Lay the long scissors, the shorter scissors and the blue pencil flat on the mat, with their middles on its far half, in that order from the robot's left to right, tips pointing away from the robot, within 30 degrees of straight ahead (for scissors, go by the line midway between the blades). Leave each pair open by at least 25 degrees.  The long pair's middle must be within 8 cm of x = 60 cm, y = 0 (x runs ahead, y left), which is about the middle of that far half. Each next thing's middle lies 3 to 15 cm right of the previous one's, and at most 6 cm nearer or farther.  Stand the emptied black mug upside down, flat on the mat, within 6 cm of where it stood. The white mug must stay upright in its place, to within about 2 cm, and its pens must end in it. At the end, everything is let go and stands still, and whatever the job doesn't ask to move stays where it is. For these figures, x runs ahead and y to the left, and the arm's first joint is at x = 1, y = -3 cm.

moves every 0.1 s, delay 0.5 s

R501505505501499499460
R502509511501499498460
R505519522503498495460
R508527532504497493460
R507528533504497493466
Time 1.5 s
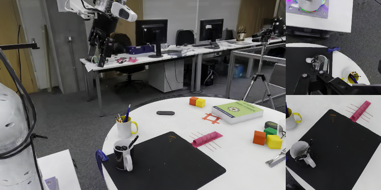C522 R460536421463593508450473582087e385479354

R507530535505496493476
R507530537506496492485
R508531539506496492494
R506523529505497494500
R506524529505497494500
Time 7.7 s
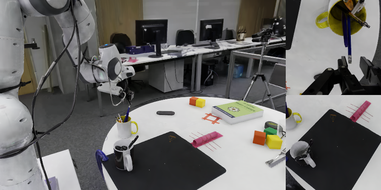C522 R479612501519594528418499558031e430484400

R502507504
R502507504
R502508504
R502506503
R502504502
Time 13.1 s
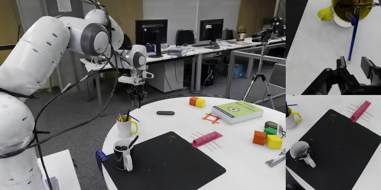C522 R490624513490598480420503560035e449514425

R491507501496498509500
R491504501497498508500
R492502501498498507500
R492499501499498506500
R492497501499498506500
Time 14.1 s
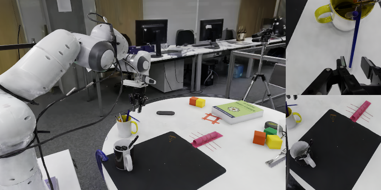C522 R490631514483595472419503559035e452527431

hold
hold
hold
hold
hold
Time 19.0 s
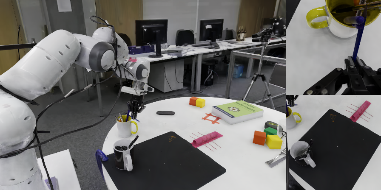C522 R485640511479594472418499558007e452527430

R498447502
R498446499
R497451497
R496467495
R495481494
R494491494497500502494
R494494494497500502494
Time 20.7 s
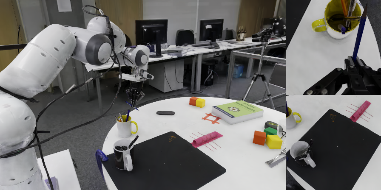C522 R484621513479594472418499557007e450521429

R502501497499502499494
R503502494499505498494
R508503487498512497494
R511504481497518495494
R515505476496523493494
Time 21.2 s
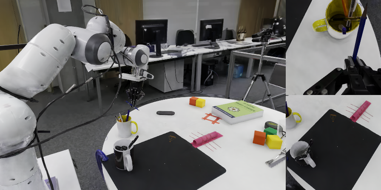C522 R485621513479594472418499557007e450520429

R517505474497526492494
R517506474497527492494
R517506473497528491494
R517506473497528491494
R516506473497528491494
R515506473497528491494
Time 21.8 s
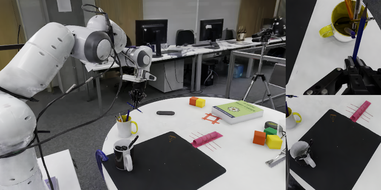C522 R490623505478593470432508573007e450518426

R515506473497529491494
R515507474497529491494
R515507474497528491494
R515507474497528492494
R515507474497528492494
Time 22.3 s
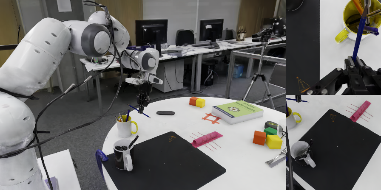C522 R498624495478593471458517589007e451514423

R515507475497528492494
R515507475497528491494
R515507476497528491494
R515507476497528491494
R515507476497528492494
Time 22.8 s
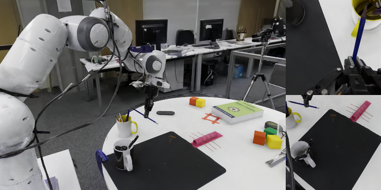C522 R505626484477593473491526596007e452510420

R515507476496528492494
R515507476496528492494
R515508476496528492494
R515509477497528492494
R515509477497528492494
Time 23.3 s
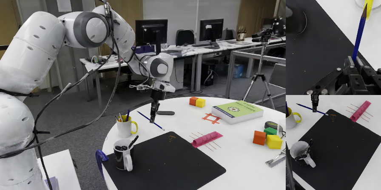C522 R513627473477594475530532590007e452508416

R515509477496528492494
R516508477496528492494
R516508477496528493494
R516509478496528493494
R516510478496527493494
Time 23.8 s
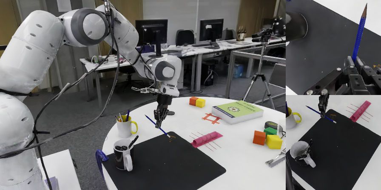C522 R520629462476594476560534572007e454507414

R517511478496527492494
R517512478496527492494
R518513478495528493494
R518514478495528493494
R519515479495528493494
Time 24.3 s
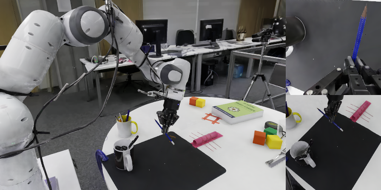C522 R527630452475594477581533548007e455506413

R520517479495527493494
R520518479495527493494
R521519479494527493494
R521519479494527493494
R522519480494527493494
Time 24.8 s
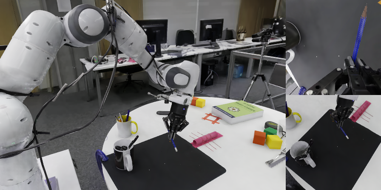C522 R533630441475595479595529516007e457507411

R524519480494527493494
R525519481494527493494
R526520481494527493494
R527521481494527494494
R527522481494527494494
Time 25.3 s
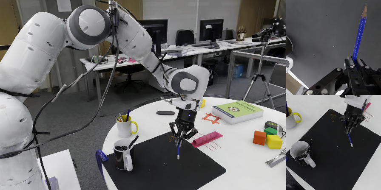C522 R539633430474595480596522481007e459508410

R527523481494527494494
R527523481493527494494
R526525482493527494494
R525526483493526495494
R520523490495519496494
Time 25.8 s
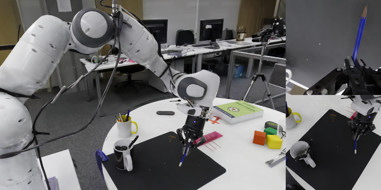C522 R546636420474595482585514449007e462512409

R517525493496515497494
R514525497497513497494
R513525498497511498494
R512523499498508498494e508525509
R511522501498506498494e507525510
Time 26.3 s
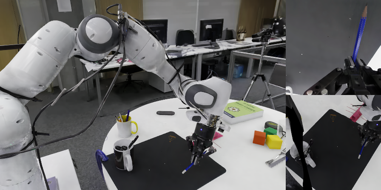C522 R552640411474595483565504424007e467517409

R509522502498503499494
R506522504
R504522504498501500494
R504520503
R504519503e503519509
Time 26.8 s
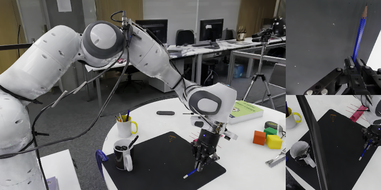C522 R555645408474595485554501416007e469522410

R505518504e502519509
R504516504
R503515504
R502513503
R502512502
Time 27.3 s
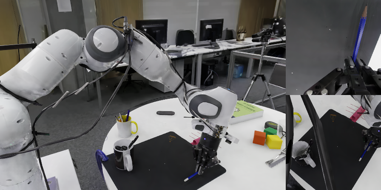C522 R556648408474595484553501415007e469525411

R502511502
R502511503
R501510503
R501508502
R500505502
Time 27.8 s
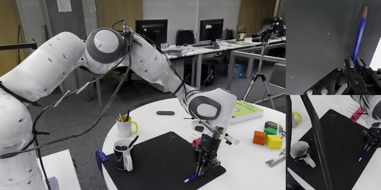C522 R556649408475595484552499415007e469527413

R500503501
R500503501
R500503501
R500503501
R500503501
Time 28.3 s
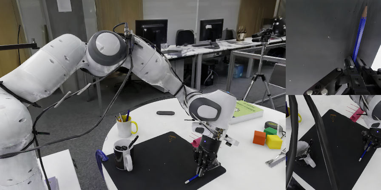C522 R557651409474595483553499415007e470529414

R500503501
R500503501
R500503501
R500503501
R500503501
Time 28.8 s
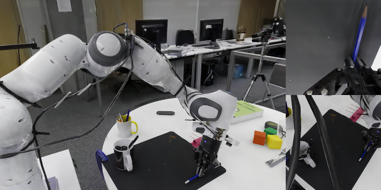C522 R557651409473595483553500415007e470529413

R500503501501500499516
R500502501501500499516
R501498501501500499515
R501494502500500499505
R500486502500499499500
R500477503501498499500e490488506
R494465504503493498500e482474506
R488454504505489498500
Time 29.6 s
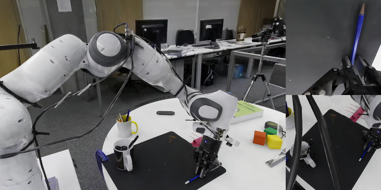C522 R557651409473595484553500415023e470529413

R474447505507484498500
R463444505509480497500
R454445504510477496500
R447447502510476496500
R441451501509475496500
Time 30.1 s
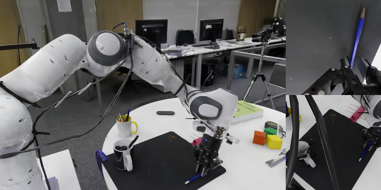C522 R558648410476596484558501418022e468526414

R438454501509474495500
R435458501509474495500
R433461501509474495500
R433464501509474495500
R433467501508474495500
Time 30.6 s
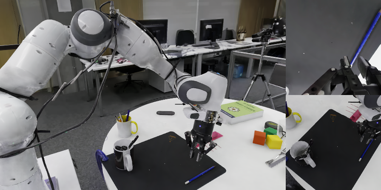C522 R550632415483598489578506438022e457509413

R444474499507480496500
R444477500507480496500
R444478501507479495500
R453484499506483496500
R451485501505482495500
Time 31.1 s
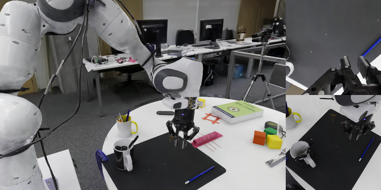C522 R532619419494600493595504469022e440490403

R451486501503479494500
R451487502501477492500
R450488504500477491500
R450490506499477490500
R450491507499477490500
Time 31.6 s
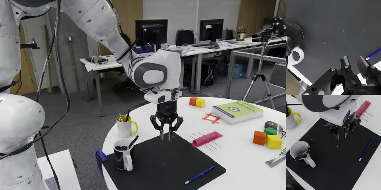C522 R520613421501600496600498493022e430480388

R451493507498477490500
R452494505497477490500
R454495504495477490500
R455496503494477491500
R456498503493478491500
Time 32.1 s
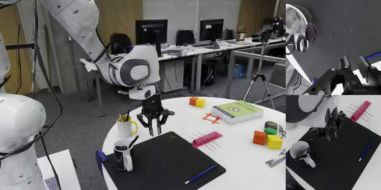C522 R511609423515599491597487521022e424476376

R456500500492478491500
R459503497490480491500
R463504494490482492500
R470504493491486494500
R476506491492488495500
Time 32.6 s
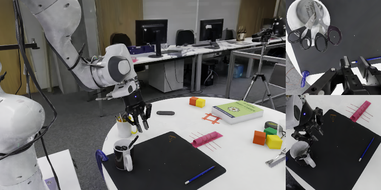C522 R499607427531594489583479551022e418475366

R481507490493490495500
R483508490494491495500
R484509491494492496500
R486508491495494497500
R487510491495495497500
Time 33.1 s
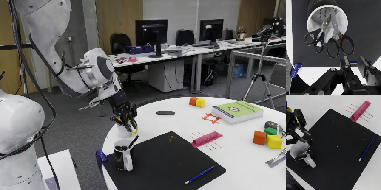C522 R489608430543589486567479571022e414474365

R489511491495495497500
R489510491496496497500
R490507491498497498500
R491505492
R492504492
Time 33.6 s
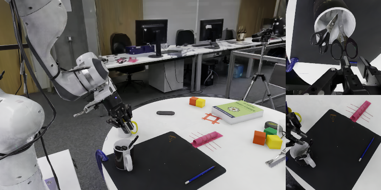C522 R487610429548586485558481579022e414474366

R491503492
R491503492
R492503493
R494500495
R496498497
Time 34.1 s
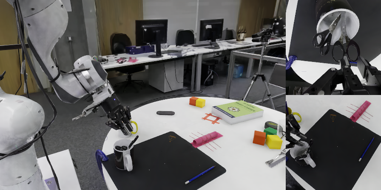C522 R486612429550585484556482581022e414474368

R498497499
R500497499
hold
hold
hold
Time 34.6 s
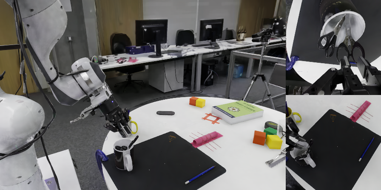C522 R484613428551585484555482581022e414474367

hold
hold
R503511502497496501500
R505518504495493502500
R506522505495492502500
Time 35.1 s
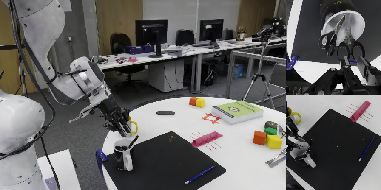C522 R484612427551585484556482581022e414474366

R508524506496494502500
R510522508498496502500
R510518509500498502500
R510515508
R511513507
R509511507
R510510506
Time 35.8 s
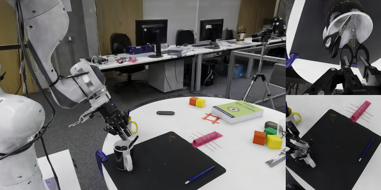C522 R485617426552584483550487586022e416475370

R510510505502500502500
R511509504503500502500
R512509503503500502500
R510508504502500502500
R507508504
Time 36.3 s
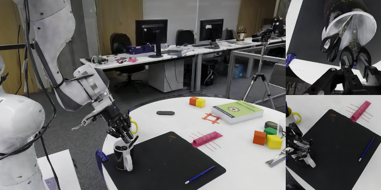C522 R487619426552584482549488586022e418475374

R505507505
R505507505
R504507505
R504507505
R504507505
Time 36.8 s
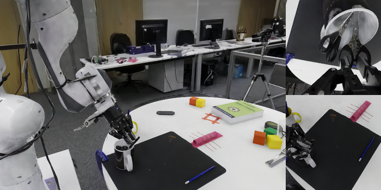C522 R489620425552584483549487586022e419475376

R503506503
R502503503
R500500503
R499499502
R498498501
R498498501
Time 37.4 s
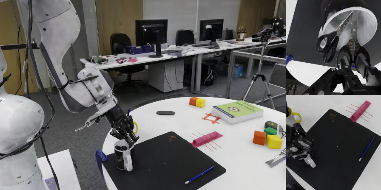C522 R490622426550585483550487586022e420476378

R498498500
R499498500
R499498500
R499498500
R499498500
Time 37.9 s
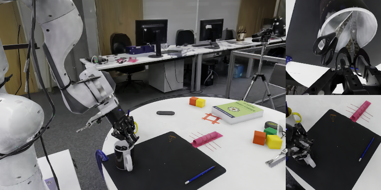C522 R491622426550585484549487586022e421476379

R499498499
R499498499
R499498498
R499499498
R499500497
R499500497
R499500497
R499500498
hold
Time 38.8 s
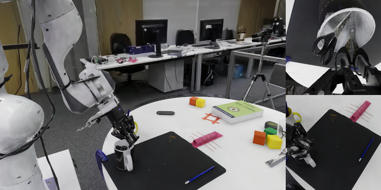C522 R491622427551585484549487586022e421476379

hold
hold
R501500499500500499479
R501500499500500499479
R501500499500500500482
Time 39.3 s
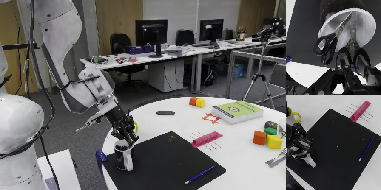C522 R490622427550585484549487586022e420476378

R501500499500500500482
R502497498500500500483
R503494497
R505485494
R507477492
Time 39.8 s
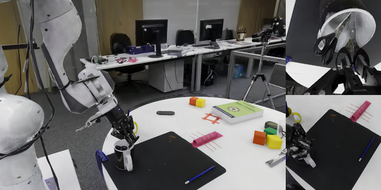C522 R490622427551585485549486586018e420476378

R509468490
R509463488
R508458487
R508456486
R508453485
R507451484
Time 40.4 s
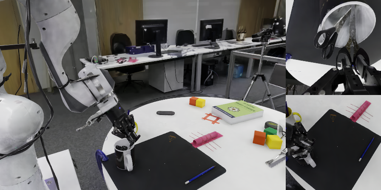C522 R492617425552584484549486586018e418475373

R505457486
R503464488
R499479493500499503490
R497490496500499503490
R496498499500499503490
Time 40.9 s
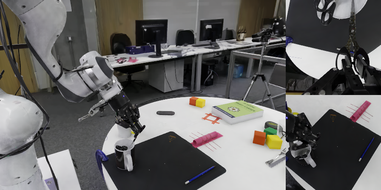C522 R498600420552583483550486585018e411475357

R497501500500499503490
R498501501499499503490
R499501501499499503490
hold
hold
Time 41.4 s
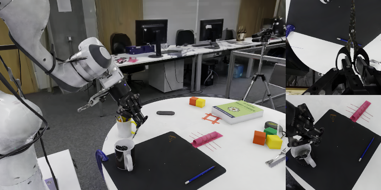C522 R499592417553583484550485585018e406477347

R501499502
R502498502
R502498502
R502498502
R501499502
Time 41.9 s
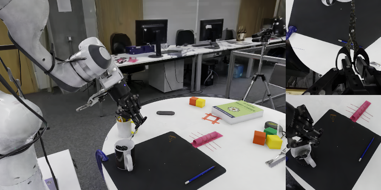C522 R498593417551585484550487586018e406477347

hold
hold
hold
hold
hold
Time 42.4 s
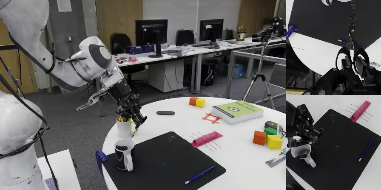C522 R499593417551585484549487586018e406477347

R502500501502502500490
R503499503503504501490
R507498507507509503490
R510497511510513504490
R514500514513517505490
R516504517515520505490
R517510518515522505490
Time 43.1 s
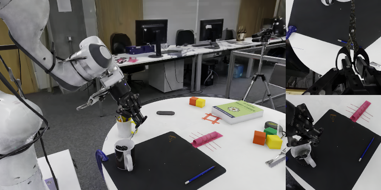C522 R499592417550585484550486585018e406477347

R517514520515523505490
R517518520515523506490
R517520519514524506490
R518521518513524506490
R518521517512525505490
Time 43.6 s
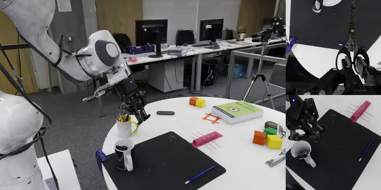C522 R503592420539591488570479569017e410476351

R518521517512525505490
R518521516511525506490
R517522515510525506490
R518522515509525506490
R519523514509526504490
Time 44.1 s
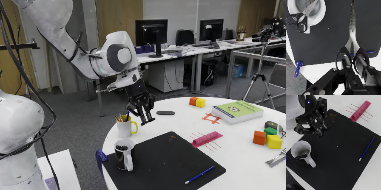C522 R506598425526596493588479542017e416475361

R520524514508526503490
R521527513508526500490
R522529513507527498490
R522532513507528496490
R522533512507528495490
